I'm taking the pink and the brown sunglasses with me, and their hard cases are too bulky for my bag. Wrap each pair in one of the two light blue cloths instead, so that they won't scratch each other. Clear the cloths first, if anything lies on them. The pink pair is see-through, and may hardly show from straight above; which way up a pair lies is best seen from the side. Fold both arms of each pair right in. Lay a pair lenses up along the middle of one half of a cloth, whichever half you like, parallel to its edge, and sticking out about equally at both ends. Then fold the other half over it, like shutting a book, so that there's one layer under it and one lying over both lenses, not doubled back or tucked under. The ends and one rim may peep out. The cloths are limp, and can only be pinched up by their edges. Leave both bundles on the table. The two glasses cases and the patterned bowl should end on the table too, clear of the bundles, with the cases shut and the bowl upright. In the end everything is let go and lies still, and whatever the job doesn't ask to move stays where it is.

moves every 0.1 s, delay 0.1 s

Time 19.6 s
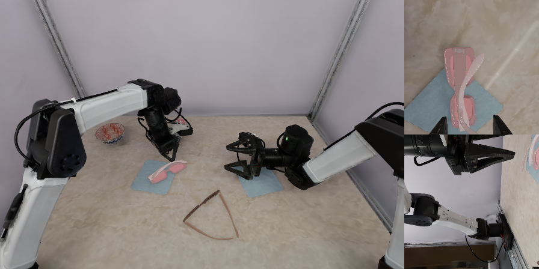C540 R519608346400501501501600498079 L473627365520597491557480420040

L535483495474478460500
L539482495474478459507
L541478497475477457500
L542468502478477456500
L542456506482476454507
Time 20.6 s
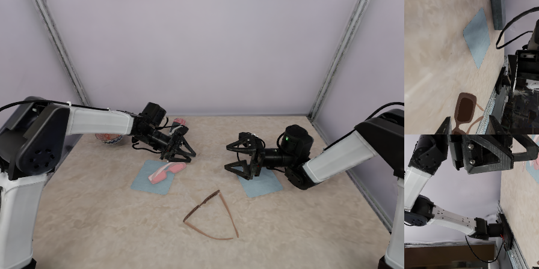C540 R519608346400501501501600498079 L494625362588544484542410485032

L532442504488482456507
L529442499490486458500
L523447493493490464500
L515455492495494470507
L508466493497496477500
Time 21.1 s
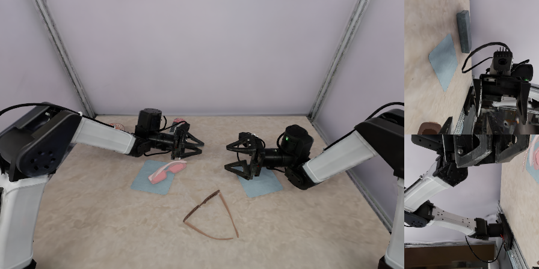C540 R519608346400501501501600498079 L502617366598517497517401500028

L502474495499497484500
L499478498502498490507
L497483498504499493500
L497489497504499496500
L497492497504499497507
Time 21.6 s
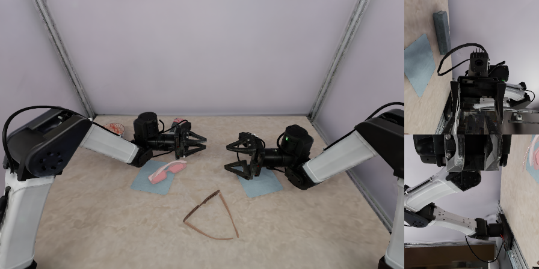C540 R519608346400501501501600498079 L504611365600503499503400504024

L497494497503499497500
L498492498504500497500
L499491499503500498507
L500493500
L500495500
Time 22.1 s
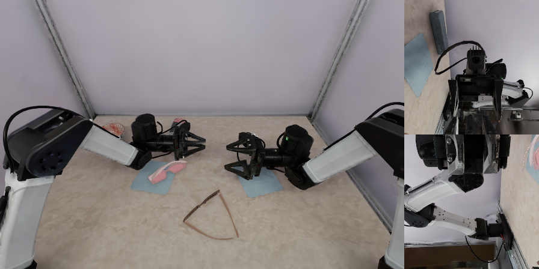C540 R519608346400501501501600498079 L504611364600501499501400503020

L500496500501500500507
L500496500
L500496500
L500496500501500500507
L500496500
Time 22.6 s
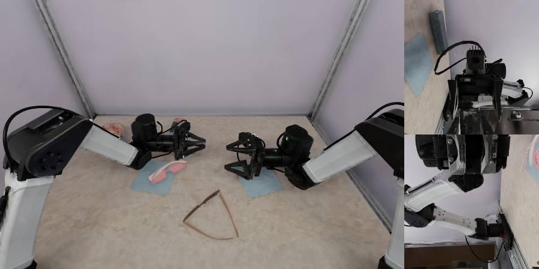C540 R519608346400501501501600498079 L504610364600501499501400502016

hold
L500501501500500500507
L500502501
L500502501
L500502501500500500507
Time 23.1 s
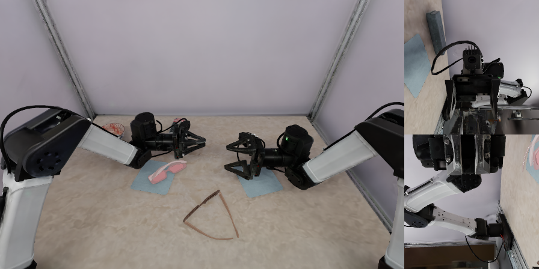C540 R519608346400501501501600498079 L504609364600500499500400501012

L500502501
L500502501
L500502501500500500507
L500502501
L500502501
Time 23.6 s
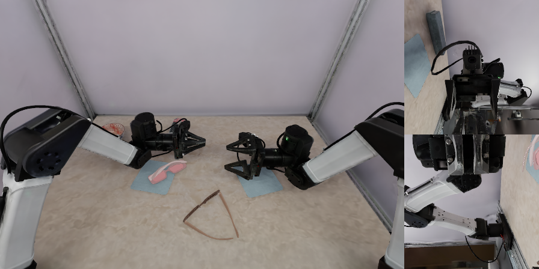C540 R519608346400501501501600498079 L504609364600500499500400501008

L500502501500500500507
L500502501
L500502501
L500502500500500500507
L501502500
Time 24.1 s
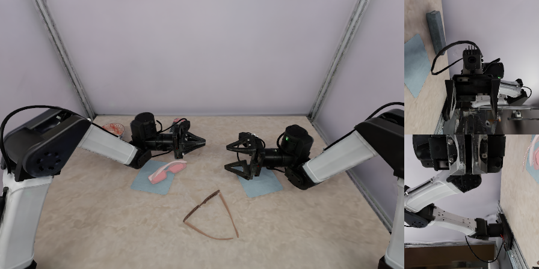C540 R519608346400501501501600498079 L504609364600500499500400501004

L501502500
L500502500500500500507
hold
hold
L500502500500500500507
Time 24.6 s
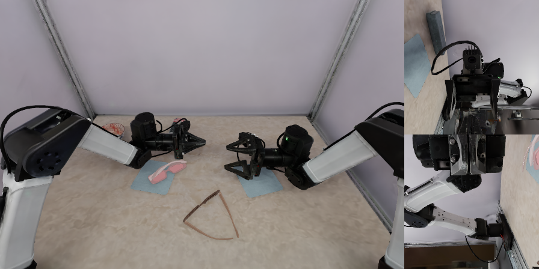C540 R519608346400501501501600498079 L504609364600500499500400501000

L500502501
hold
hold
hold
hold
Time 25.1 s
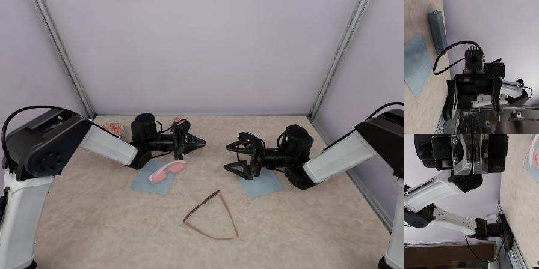C540 R519608346400501501501600498079 L504610364600500499500400502000

hold
L491504500506506512514
L481510499512512524507
L472514498517518534507
L462512494520521539500
L454516489521525545507
L448524482521529552500
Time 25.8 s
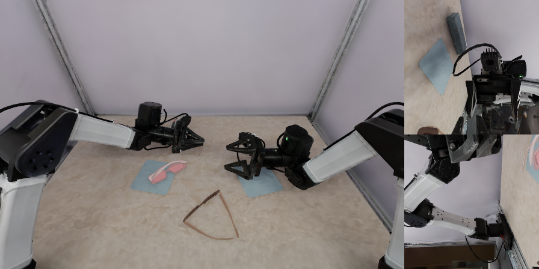C540 R519608346400501501501600498079 L502612368598521494520403486010

L441529478522531558507
L433535476523534564505
L425545473523536571508
L417551468522537576506
L413550465521538578509
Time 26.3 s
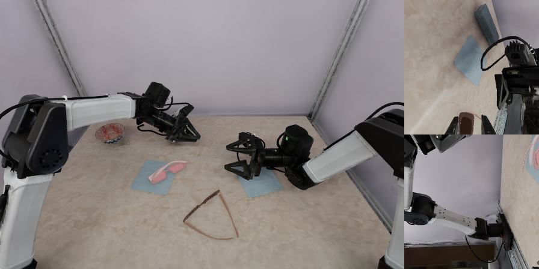C540 R519608346400501501501600498079 L496614373583556492548423458020

L412544463520539578505
L419537463516535571507
L431532465511530560500
L446524473505520544500
L457516484503513532500
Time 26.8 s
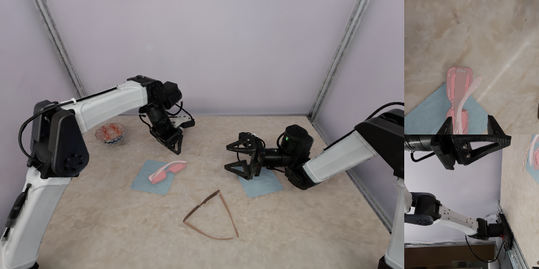C540 R519608346400501501501600498079 L476625368522598497562484424030

L468510487500507521500
L477506488498504514500
L484505486496502510500
L488503485495501507500
L490503484494501506500
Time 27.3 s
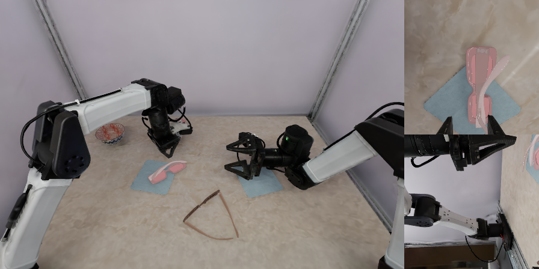C540 R519608346400501501501600498079 L469628369504600503557500418030

L491503484494500505500
L492503485494500505500
L494502488496500503500
L497499493
L499499497
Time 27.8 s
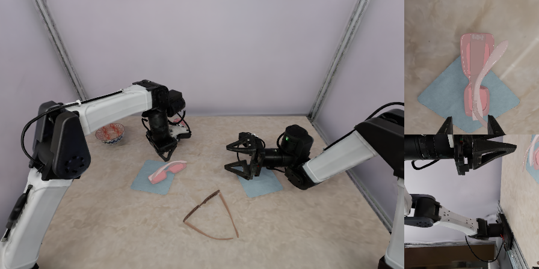C540 R519608346400501501501600498079 L467629365499600498557499418030

L501495501
L502494502
L502494503
L501494502
L501494502
L501495502
L501495502
L501496502
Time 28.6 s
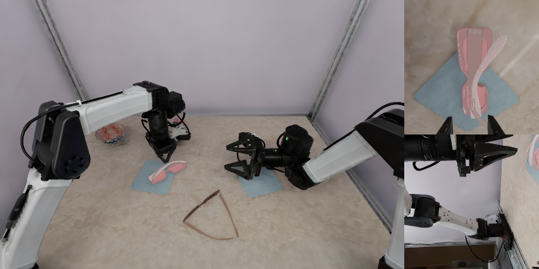C540 R519608347400501501501600498079 L467629364499600497557498418030

L501499502
L501500502
L501501502
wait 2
L500513498
L499525495
L499534495
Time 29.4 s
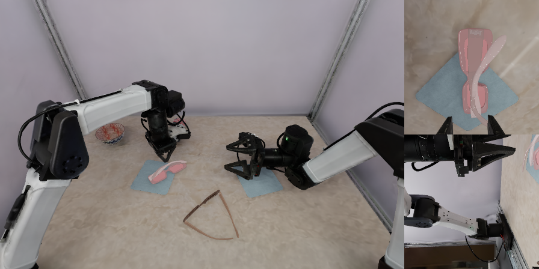C540 R519608347400501501501600498079 L467629364499600498557499418030

L501536498
L504526503
L505520504
L504512503
L503508501
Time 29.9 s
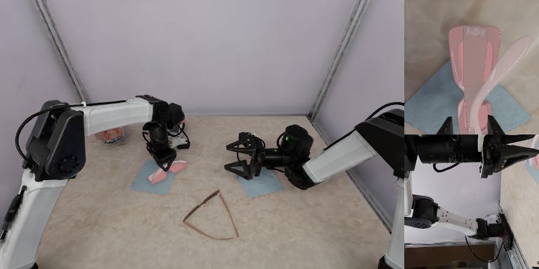C540 R519608347400501501501600498079 L466639363499600498557498418030

L501507499499501501495
L500506497499501501495
L500506496498501501490
L500506497499501501490
L500506497498500501490
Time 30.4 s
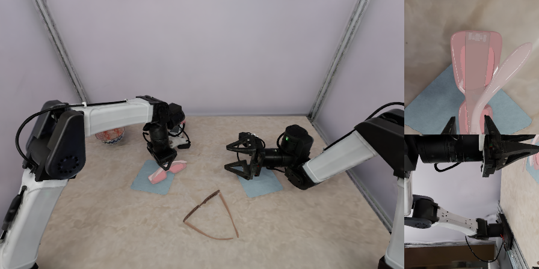C540 R519608347400501501501600498079 L467640364500600499557499418022

L499506497498500501490
L499506497499500501492
L499505498499500501494
L499505498499500501494
L499505498499500501495
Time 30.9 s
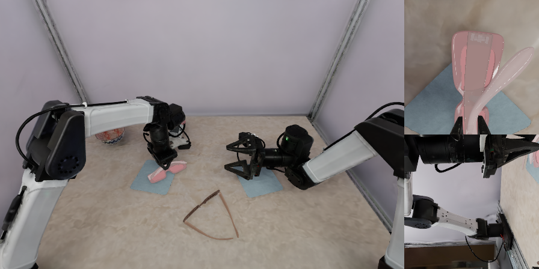C540 R519608347400501501501600498079 L467640364500600499557499418011

L499504498499500501495
L499504498499500501505
L499504498
L499504498
L499504498
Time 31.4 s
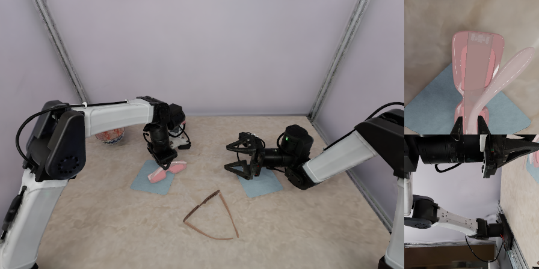C540 R519608347400501501501600498079 L467640364500600499557499418011

L499504498
L499504498
L499504498
L499504498
L499491498
L499479498
L501469498498499499500
L503459500498498496500
L508459500495495490500
L511464496491492484500
L517470493486487476500
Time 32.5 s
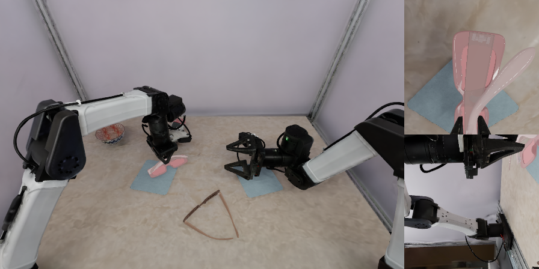C540 R519608347400501501501600498079 L469631364503600498558496418011

L521475492482484469500
L524474495481480464500
L528471496480479460500
L533466496481479457500
L538456499484478454500
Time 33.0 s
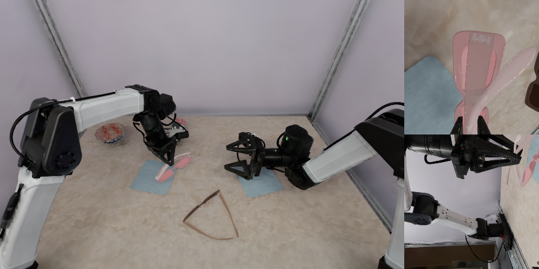C540 R519608347400501501501600498079 L474630358533592478567461437011

L541450502486478453500
L541446505487477452500
L541445509488478451500
L540445511488478451500
L539442514489478450500
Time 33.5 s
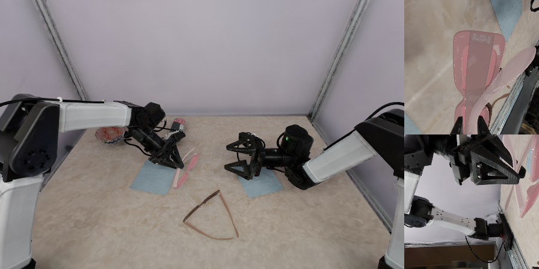C540 R519608347400501501501600498079 L485628353573564475557423471011

L538438516490479449500
L536434516492480450500
L535432512492481450500
L529433508494484454500
L526434502496488458500
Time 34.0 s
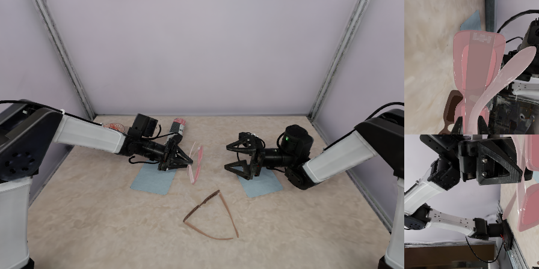C540 R519608347400501501501600498079 L493625356594534491534406498011

L521441498498492464500
L514451498500495471500
L508460500502497478500
L503464504505498485500
L501467507508499489500
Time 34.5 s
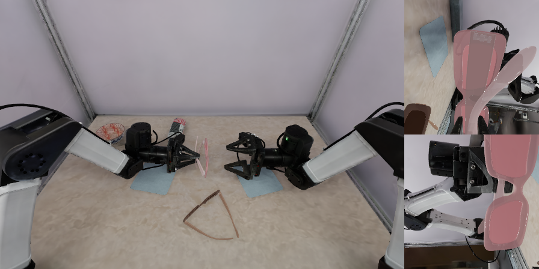C540 R519608347400501501501600498079 L499616355600508499509401508011

L500475506508499492500
L500480505507499494500
L500483505507499495500
L500486505506499496500
L500489504505499497500
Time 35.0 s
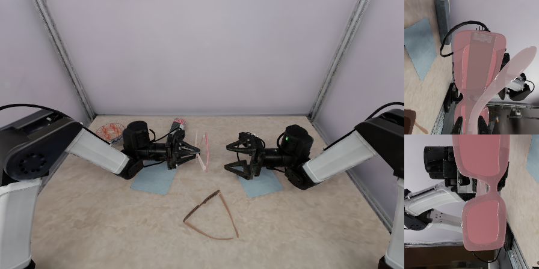C540 R519608347400501501501600498079 L499612355600502499502400505011

L500491504504500498500
L500494503
L501495502
L501497502
L501498501
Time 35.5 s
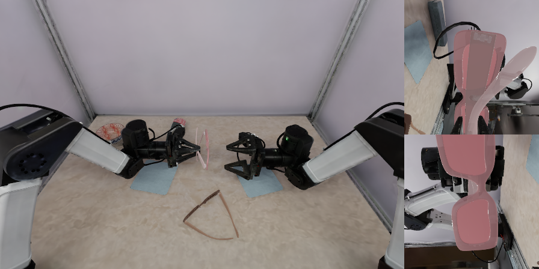C540 R519608347400501501501600498079 L499610356600500499500400502011

hold
hold
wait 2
R488501503504500500495
R477502506508500500495
R467502506508500500491
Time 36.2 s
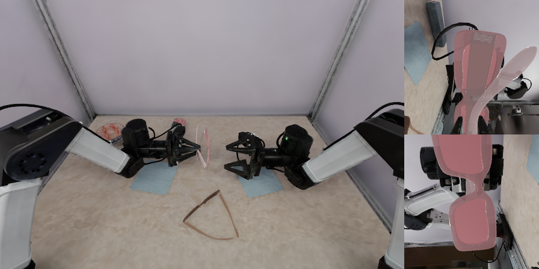C540 R518608347400501501501600499076 L500609356600500499500400501011

R465505505506501499491
R470506504502502499492
R474506505501503498500
R481507506499503498500
R486506506499503498500
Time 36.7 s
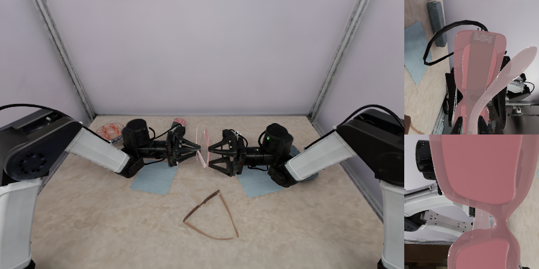C540 R505608347400500498500600507066 L500609356600500499500400501011

R493506505499503498500
R497506505499503498500
R499506504499502498500
R500505503
R499505502499502498495
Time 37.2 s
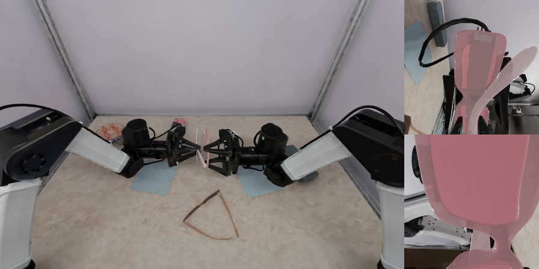C540 R503608348400500499500600506066 L500609356600500499500400501011

R500505502499502499495
R500504502499501499491
R500503501500501499491
R500503500500500499491
R500502500500500500491
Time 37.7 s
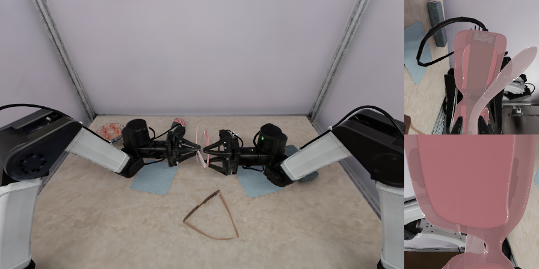C540 R503609348400501501501600506054 L500609356600500499500400501011

R500501499500500500491
R500500499500500500491
R500498499500500500491
R500498499500500501491
R500497499500500501491
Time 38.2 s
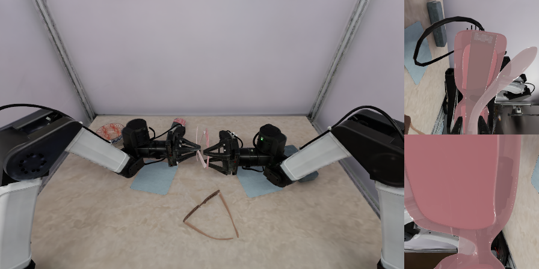C540 R503610348400502501502600505043 L500609356600500499500400501011

R500497499500500501495
R500497499500500501495
R500497499500500501495
R500497499500500501506
R500497499
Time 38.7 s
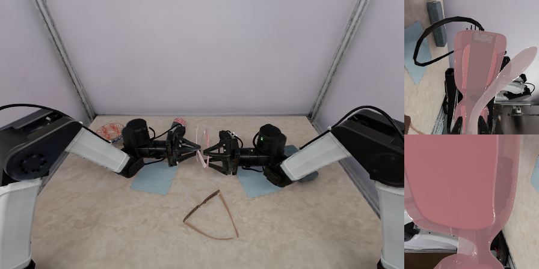C540 R503610348400502501502600505043 L500609356600500499500400501011

R500498499
R500498499
R500498499
R500498499
R500498499
R500498500
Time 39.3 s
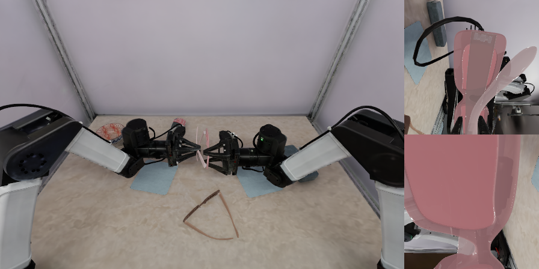C540 R503610348400502501502600505043 L500609356600500499500400502011

R500498500
hold
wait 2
L500501500500499501523
L500501500500499501523
L500501500499499501518
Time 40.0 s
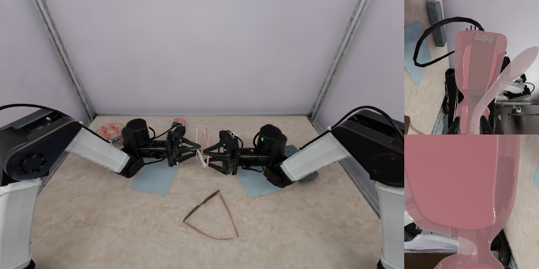C540 R502609348400501501501600506043 L500609356600500499500400501024

R501503501
R501505501
R501505501
R501505501
R501504501 L485498500
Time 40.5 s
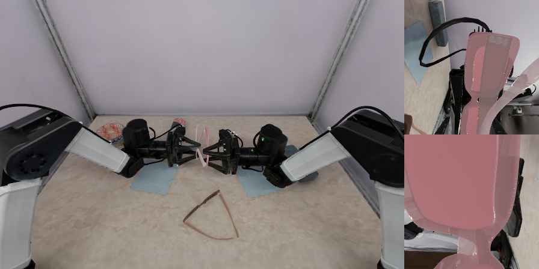C540 R502608348400500501500600506043 L500610356600501499501400501033

R501503501 L472499500
R512502501 L462500498500501501500
R523500501 L457500500501501502500
R534502500502499495500 L465500495503504508505
R542501499503498491500 L474503489504506514505
